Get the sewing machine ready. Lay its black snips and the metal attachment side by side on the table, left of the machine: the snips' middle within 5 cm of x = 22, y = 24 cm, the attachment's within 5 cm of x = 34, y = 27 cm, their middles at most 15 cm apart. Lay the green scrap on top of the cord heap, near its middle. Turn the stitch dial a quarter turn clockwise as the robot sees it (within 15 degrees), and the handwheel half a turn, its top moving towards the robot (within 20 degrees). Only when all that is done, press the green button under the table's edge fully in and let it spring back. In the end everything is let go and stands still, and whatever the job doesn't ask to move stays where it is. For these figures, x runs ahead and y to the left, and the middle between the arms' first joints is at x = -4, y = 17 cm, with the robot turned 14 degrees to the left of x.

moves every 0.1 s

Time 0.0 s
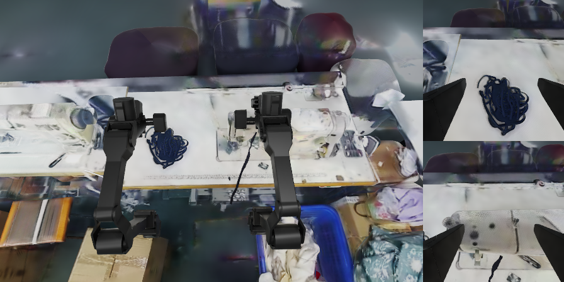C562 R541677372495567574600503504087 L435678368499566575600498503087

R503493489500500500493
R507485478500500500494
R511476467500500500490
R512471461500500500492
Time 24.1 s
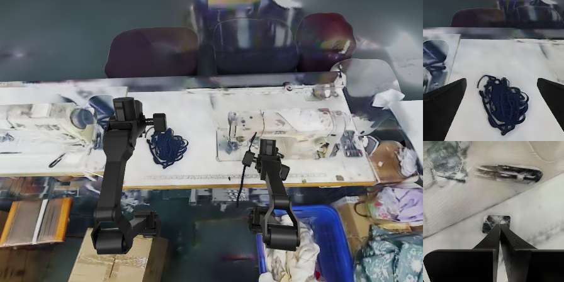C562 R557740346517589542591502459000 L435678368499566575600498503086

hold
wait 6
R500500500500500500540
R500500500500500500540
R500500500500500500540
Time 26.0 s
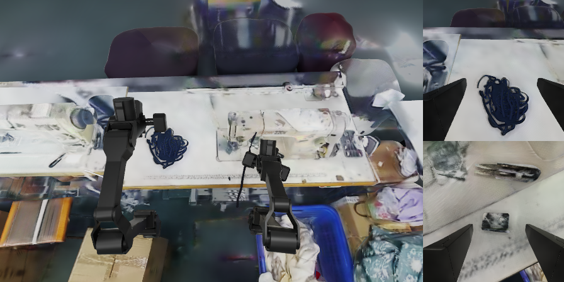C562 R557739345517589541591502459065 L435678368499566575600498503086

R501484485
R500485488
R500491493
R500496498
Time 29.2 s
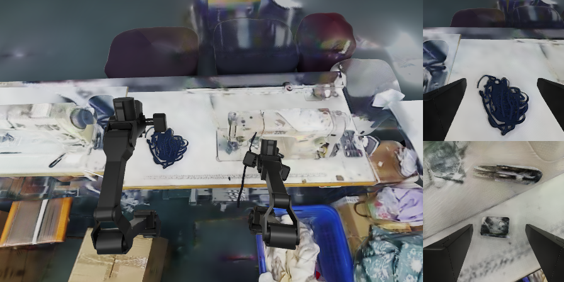C562 R558741346517589542591502459065 L435678368499566575600498503086

R500504501
R500504500
R500504500
R500505500
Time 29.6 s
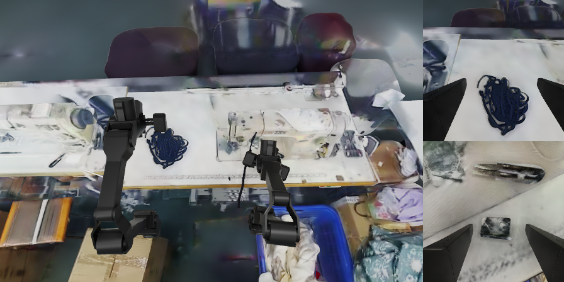C562 R558742347517589542591502459065 L435678368499566575600498503086

R500504500
R500503500
R500504500
R500505500
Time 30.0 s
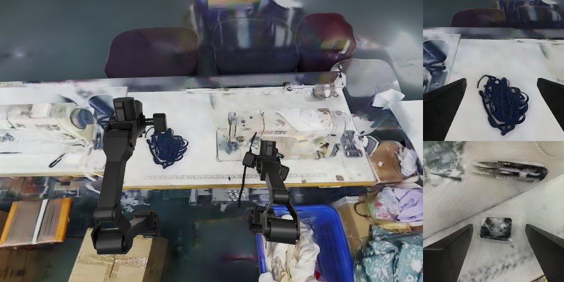C562 R558744347517589542591502459065 L435678368499566575600498503086

R500503500
R500504500
R500505499
R500506499
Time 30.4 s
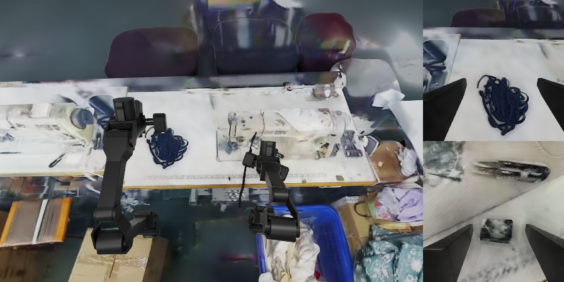C562 R558745347517589543591502459065 L435678368499566575600498503086

R500505499
R500505499
R500505499
R500504498
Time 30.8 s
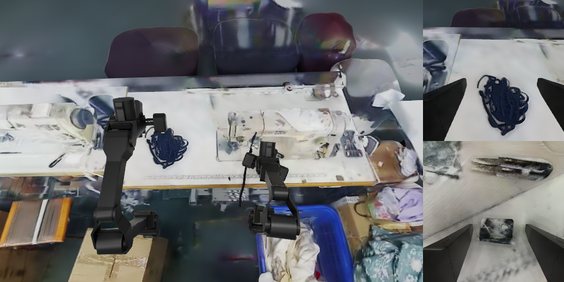C562 R558746347517589543591502459065 L435678368499566575600498503086

R500500500500500500500
R500500500
R500500500
R500499499
hold
R500500499500500500460
R500500499500500500460
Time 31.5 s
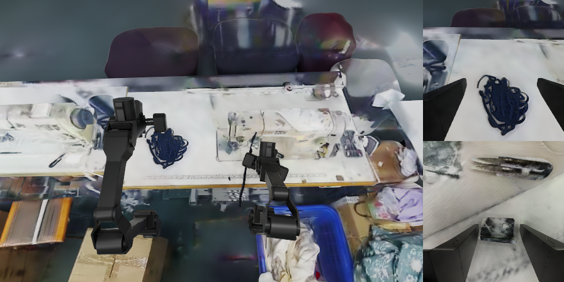C562 R558746347517589543591502459051 L435678368499566575600498503086

R500500499500500500460
R500500500500500500461
R500500500500500500461
R500500500500500500461
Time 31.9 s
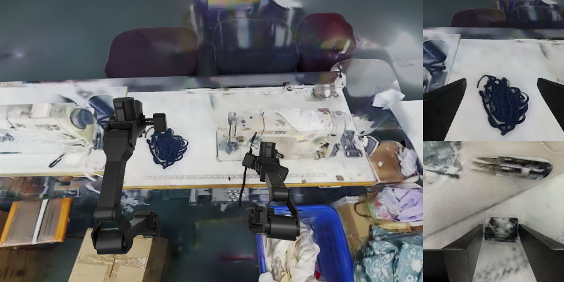C562 R558746347517589543591502459040 L435678368499566575600498503086

hold
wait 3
R500489494
R500477488
R502460485503495499490
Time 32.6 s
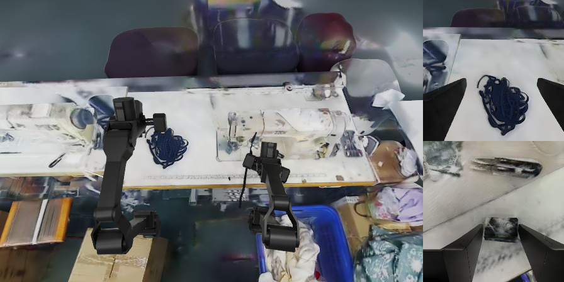C562 R558742344517589542591502459040 L435678368499566575600498503086

R503450483504491498490
R495446486504487498490
R488446488504486498490
R474453495503486499490
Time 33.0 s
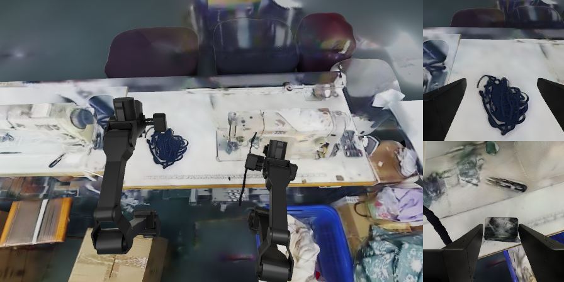C562 R555719339511586550597502476040 L435678368499566575600498503086

R462459501502485500490
R455464506502485501490
R455467507502486501490
R453468507501486501490
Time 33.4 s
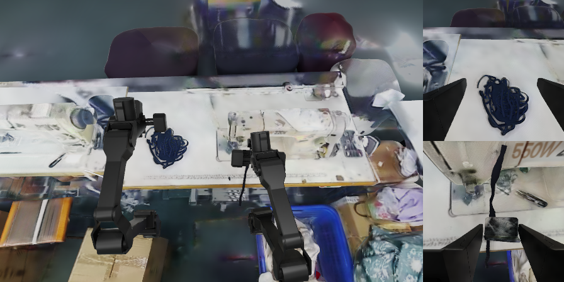C562 R538705342499585553600502497040 L435678368499566575600498503086

R452467507501486500490
R453467507501486500490
R453468507501486500490
R454468507502486501490
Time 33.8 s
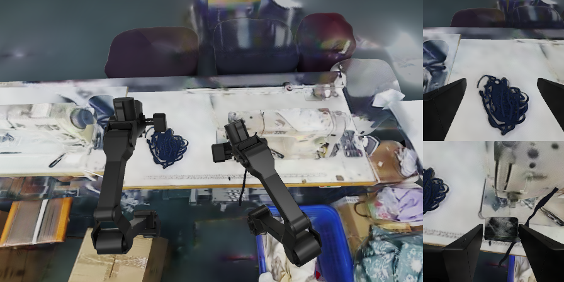C562 R518692345489584553598502517040 L435678368499566575600498503086

R454468508502487501490
R455469507501487501490
R457471506501487500490
R468478505501490500490
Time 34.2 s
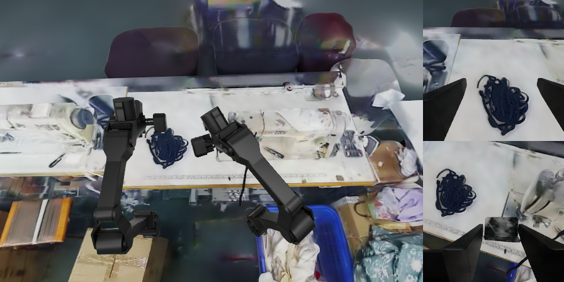C562 R501680349479583552594502534040 L435678368499566575600498503086

R478485503500493500490
R490494502
R497498501
hold
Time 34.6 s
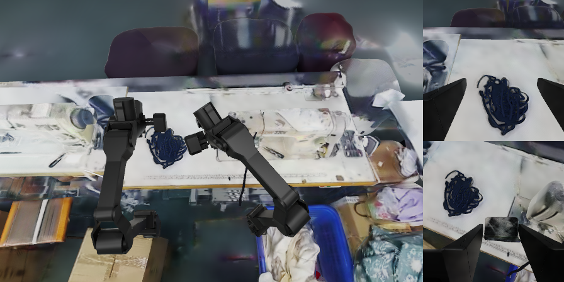C562 R497678349477583551592502538040 L435678368499566575600498503086

hold
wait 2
R497504503
R491514513499502500490
R483530526498505500490
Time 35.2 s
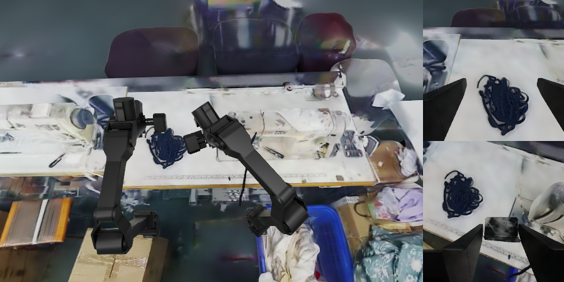C562 R494682353478584550593502537040 L435678368499566575600498503086

R478546536497507499490
R476560540496508499490
R477570540496508499490
R481577536496509499490
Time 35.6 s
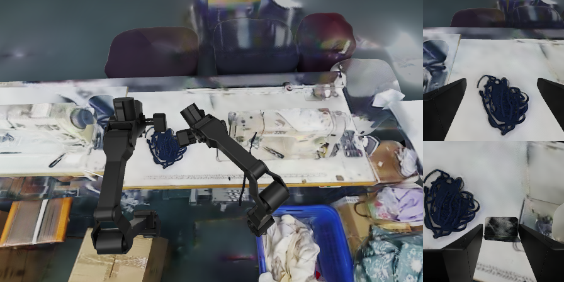C562 R487703366484586548596502528040 L435678368499566575600498503086

R487579529496509499490
R493575521497508499490
R498566515498507499490
R501551509498505500490
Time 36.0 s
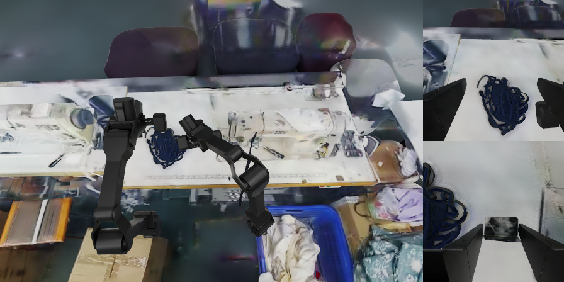C562 R484734374491589546599501517040 L435678368499566575600498503086

R501531504499503500490
R500511501
hold
hold
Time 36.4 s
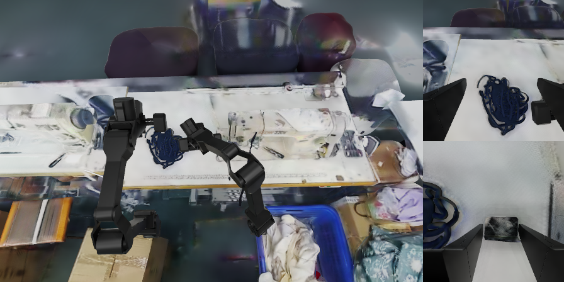C562 R484741375492589545599501515040 L435678368499566575600498503086

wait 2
R500502500
R500504500
R500505500
R500505500
R500505500
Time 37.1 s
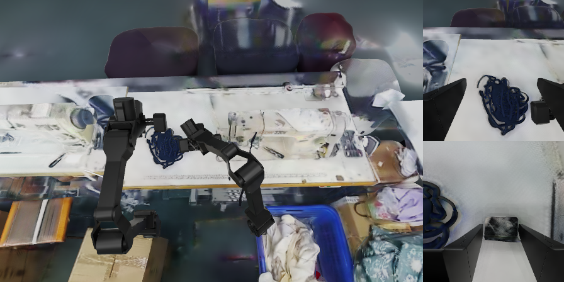C562 R484743375492589545599501514040 L435678368499566575600498503086

R500504500
R500505500
R500505500
R500505500
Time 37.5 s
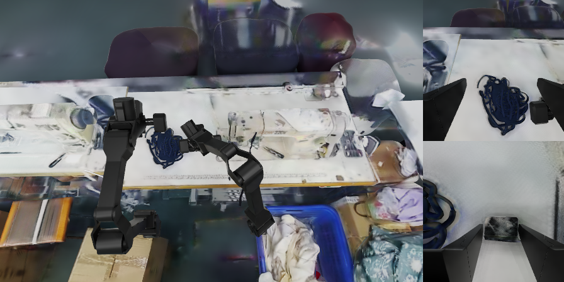C562 R484745375492589545599501514040 L435678368499566575600498503086

R500505500
R500505500
R500505500
R500505500
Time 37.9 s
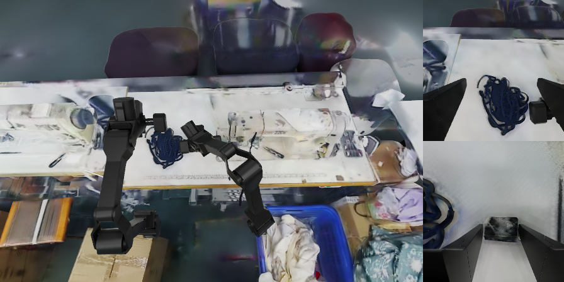C562 R484746375492589546599501514040 L435678368499566575600498503086

R500505500
R500500500
R500500500
hold
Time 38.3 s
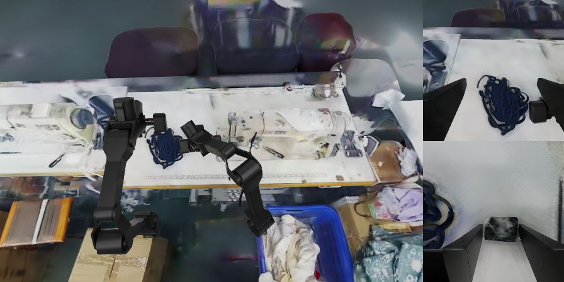C562 R484746376492589546599501514040 L435678368499566575600498503086

hold
R500502499500500500516
R500502499500500500516
R501502500500500500516
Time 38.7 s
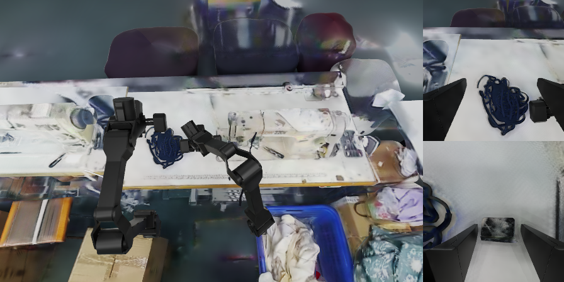C562 R485746376493588547599501513054 L435678368499566575600498503086

hold
hold
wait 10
R499489497
R500478495500498501500
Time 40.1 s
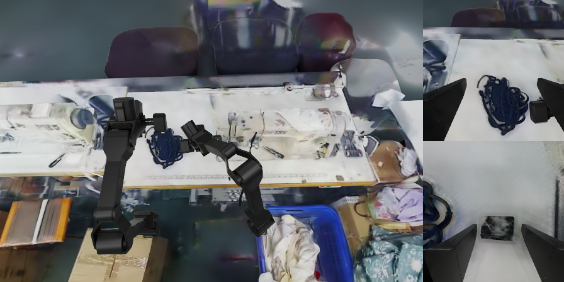C562 R485745375493589546599501514055 L435678368499566575600498503086

R501469482503491502508
R503466471505486504508
R506469463505483504511
R508470462505483504506
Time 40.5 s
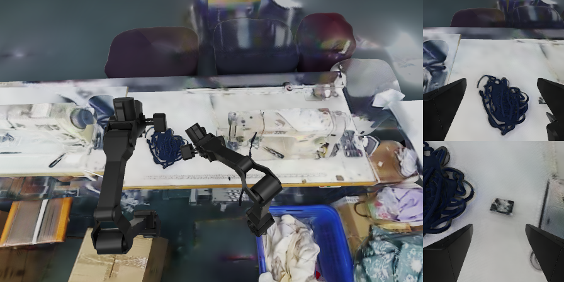C562 R485733365481586547595505530065 L435678368499566575600498503086

R515468463505485503509
R522467465506488502500
R529467469506493502500
R535469473506497501500
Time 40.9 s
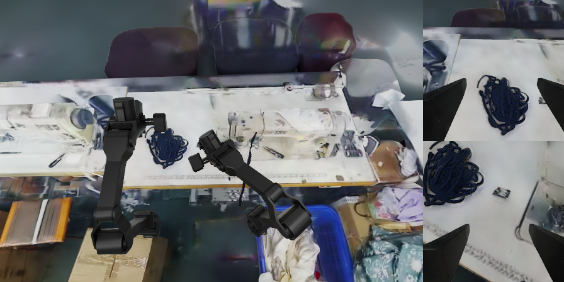C562 R493720352470582549589505546074 L435678368499566575600498503086

R538470476506499501500
R538470477506499501500
R540469479506501501500
R540469480506503500500
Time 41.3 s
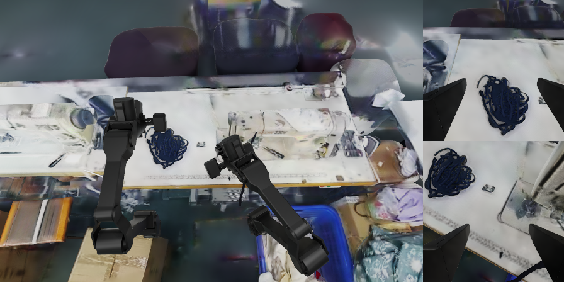C562 R511705342469577556589503546074 L435678368499566575600498503086

R542468485506506499500
R543468488506509499500
R545469492507512499500
R545469495507514498500
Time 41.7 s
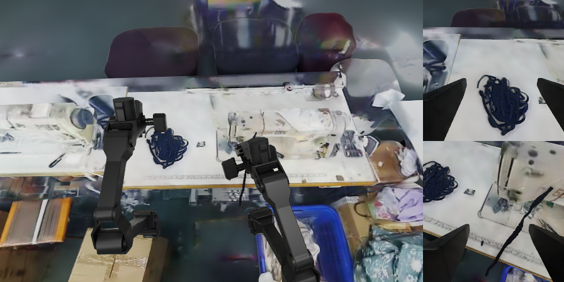C562 R528693338478572565594498533074 L435678368499566575600498503086

R543471497506514498500
R540472497506513498500
R530479498505510498500
R520485498504507498500
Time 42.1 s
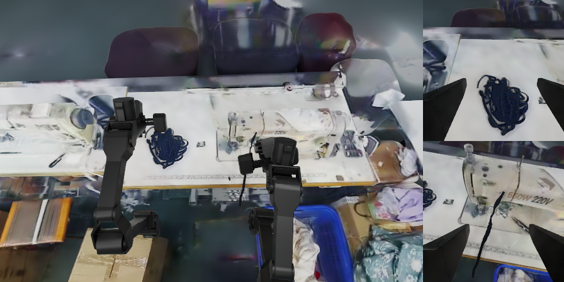C562 R542684338490568572598495519074 L435678368499566575600498503086

R509493499502503500500
R503497500
hold
hold
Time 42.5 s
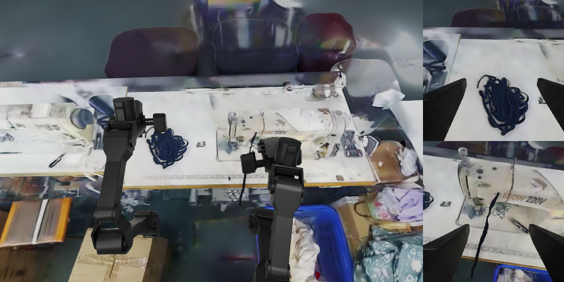C562 R544682337492567573599495516074 L435678368499566575600498503086

hold
hold
R503503505499500499500
R511516519497501498500
R523534533493501498500
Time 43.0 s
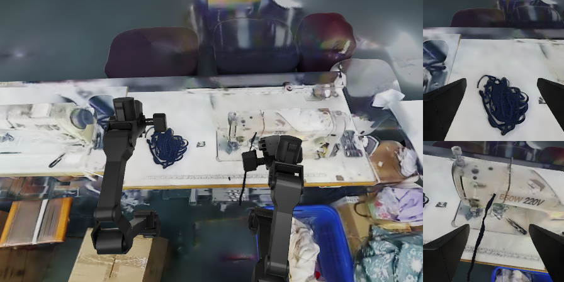C562 R546683340494567574599493515074 L435678368499566575600498503086

R535554541490501499500
R544567537489502500500
R548577527490502501500
R546578513491501502500
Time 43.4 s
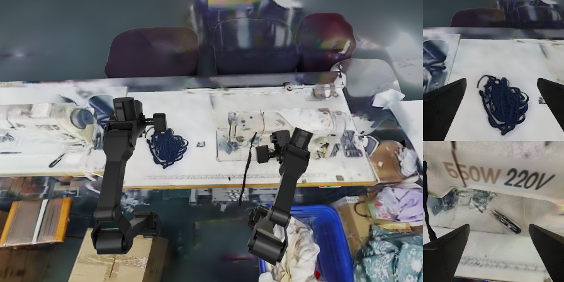C562 R562710354495578562599496513074 L435678368499566575600498503086

R538572500493501503500
R528557494495501504500
R515535494497501503500
R505513497
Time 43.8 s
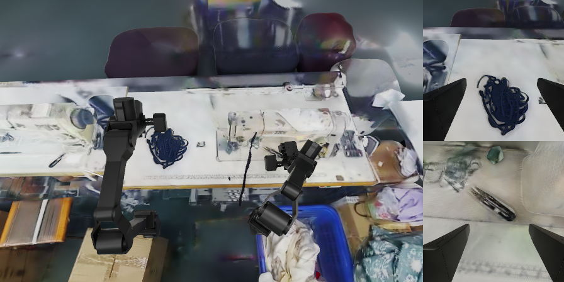C562 R574734352492583556599502511074 L435678368499566575600498503086

R501503499
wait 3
R500501501
R499502503
R500503503
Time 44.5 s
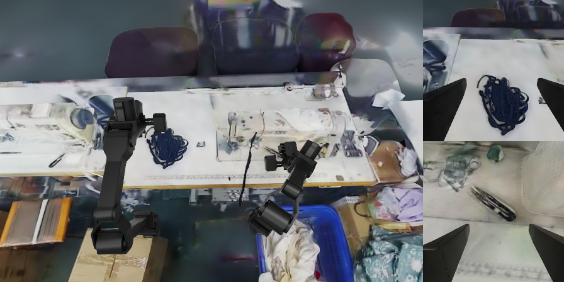C562 R574734353492582556599502512074 L435678368499566575600498503086

R500504503
R500502502
R500502502
R500503503
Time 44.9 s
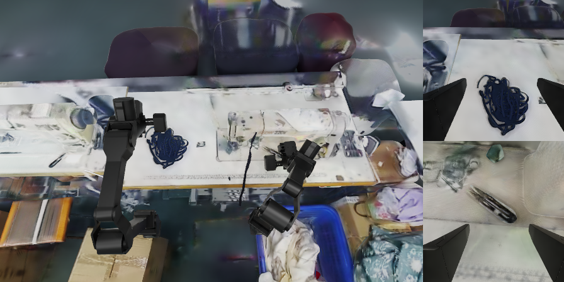C562 R574735354492582556599502512074 L435678368499566575600498503086

R500504503
R500504503
R500503503
R500503502
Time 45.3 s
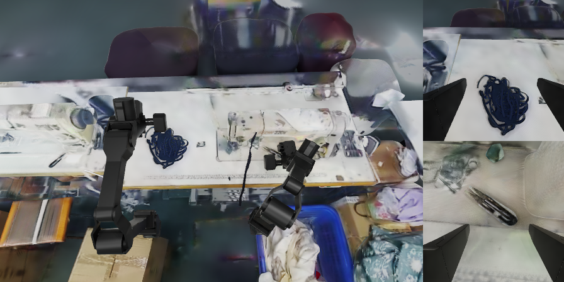C562 R574737355492582556599502512074 L435678368499566575600498503086

R499503502
R500503503
R500503503
R500503503
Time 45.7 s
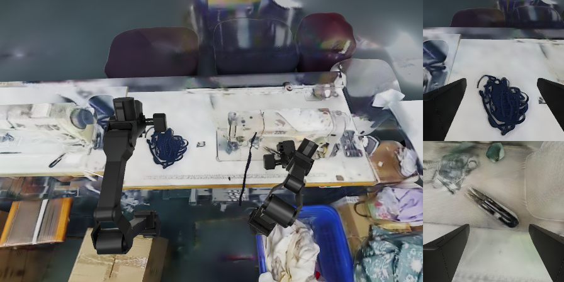C562 R574738356492583556599502512074 L435678368499566575600498503086

R500502503
R500503503
R500503503
R500503503
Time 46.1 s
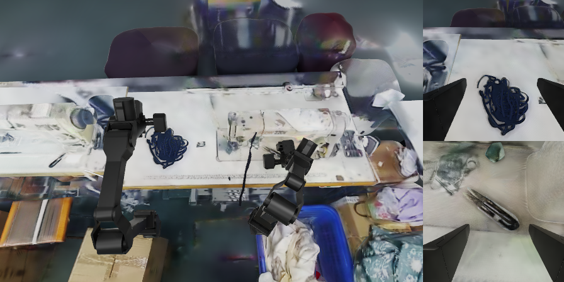C562 R574739357492583556599502512074 L435678368499566575600498503086

R500502502
R500503502
R499504503
R499504503
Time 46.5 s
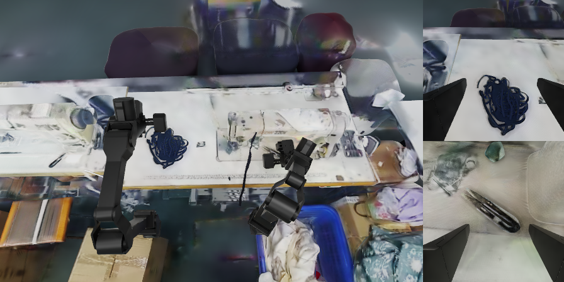C562 R573740358492583556599502512074 L435678368499566575600498503086

R500503503
R500503502
R500503503
R500504503
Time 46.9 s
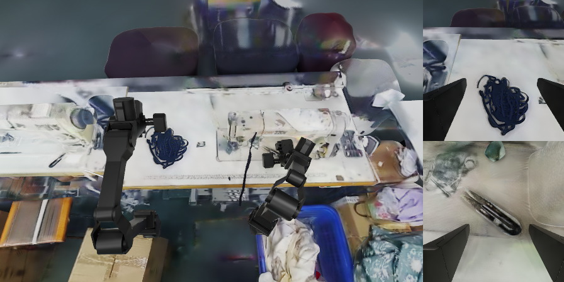C562 R573741359492583556599502512074 L435678368499566575600498503086

R500503502
R500503501
R500504502
R500505503
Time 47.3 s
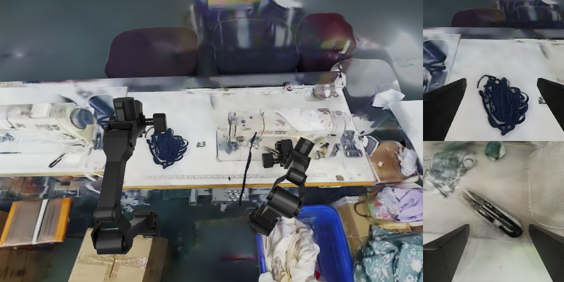C562 R573743359492583556599502512074 L435678368499566575600498503086

R500504501
R500502501
R499503502
R499504502
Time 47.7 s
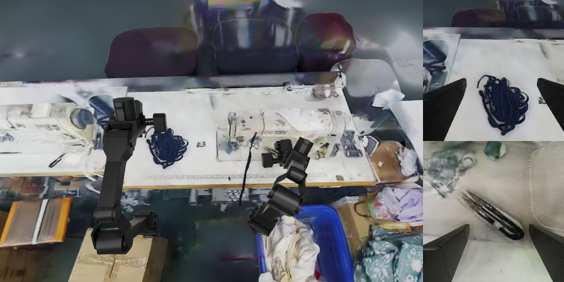C562 R573744360492583556599502512074 L435678368499566575600498503086

R497503500
R496501499
R496500499
R497500499
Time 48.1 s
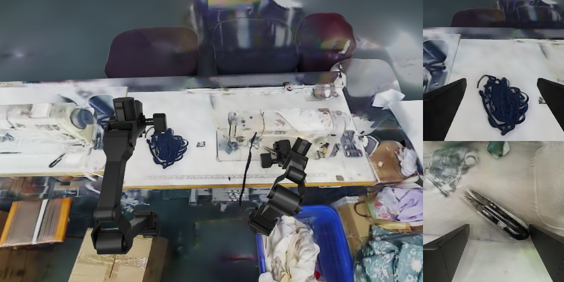C562 R572745360492583556599502512074 L435678368499566575600498503086

R497500498
R497500498
R497500497
R496501496
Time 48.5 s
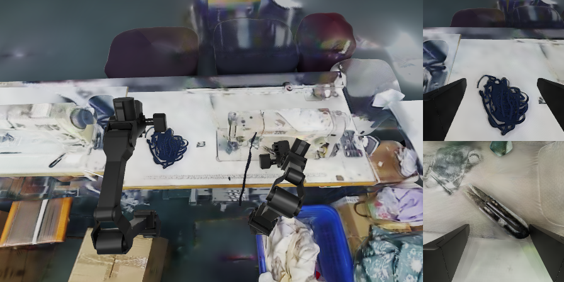C562 R571745359492583556599502512074 L435678368499566575600498503086

R498500498
R498500499
R497500498
R496500497
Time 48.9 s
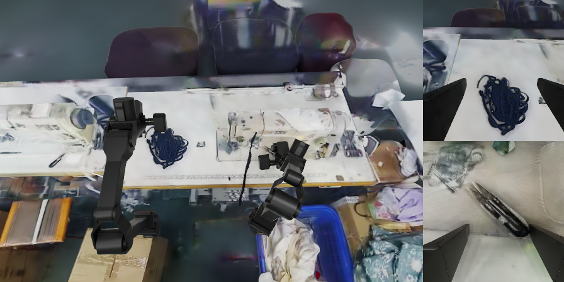C562 R570745358492583556599502512074 L435678368499566575600498503086

R497500497
R498500498
R497500498
R497500497
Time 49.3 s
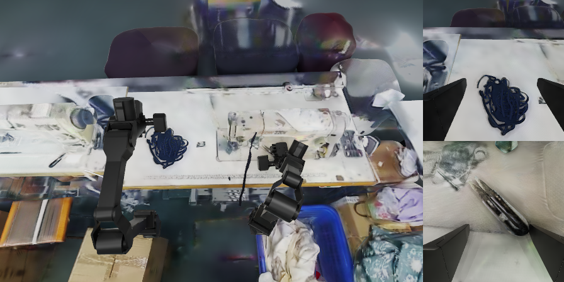C562 R568745357492583556599502512074 L435678368499566575600498503086

R497500497
R497500497
R498501498
R498500498
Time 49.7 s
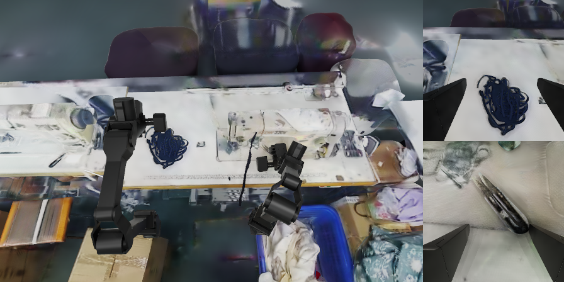C562 R567745356492583556599502512074 L435678368499566575600498503086

R497500497
R496500497
R497501498
hold
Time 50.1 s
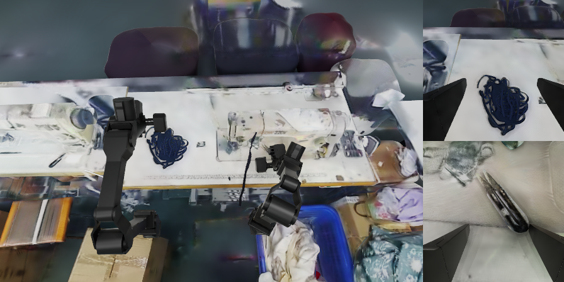C562 R566745355492583556599502512074 L435678368499566575600498503086

hold
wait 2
R502499502
R505499504
R505499505501499500500
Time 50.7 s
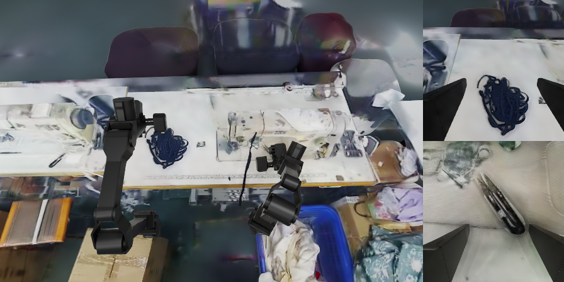C562 R567744356492583556599502511074 L435678368499566575600498503086

R503500505
R501499506502498500500
R501499506
R501500505502498500500
